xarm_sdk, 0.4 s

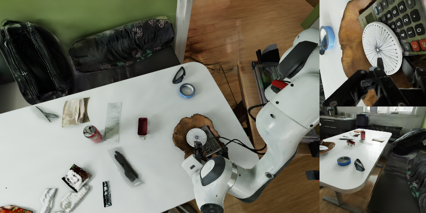R 461 310 55, -3 -73 -68, -9 68 -73, 37. Camera 630 518 878, 3 -45 -89, -100 -6 0
arm.set_servo_cartesian([461.3, 310.0, 55.5, -133.0, -5.0, -177.6])
arm.set_gripper_position(356)

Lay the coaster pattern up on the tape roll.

arm.set_servo_cartesian([463.0, 299.7, 44.0, -133.9, -3.9, -177.2])
arm.set_gripper_position(354)
